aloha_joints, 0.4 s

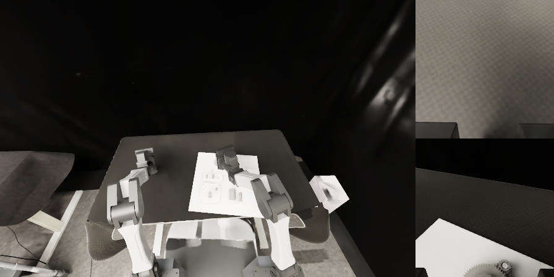R joints 20 125 75 27 0 0, 546 -50 41, 87 32 -38, 34 -94 0, 30. L joints 12 120 77 1 -1 0, 511 360 16, 73 16 -67, 21 -98 -1, 14. Camera -58 20 865, 70 0 -72, -2 -100 -2
[0.208, 2.086, 1.337, 0.021, -0.009, 0.004, 0.18, 0.352, 2.174, 1.302, 0.479, 0.001, 0.000, 0.40]

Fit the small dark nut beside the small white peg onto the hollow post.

[0.208, 2.086, 1.337, 0.021, -0.009, 0.004, 0.00, 0.353, 2.183, 1.389, 0.308, 0.003, -0.004, 0.00]
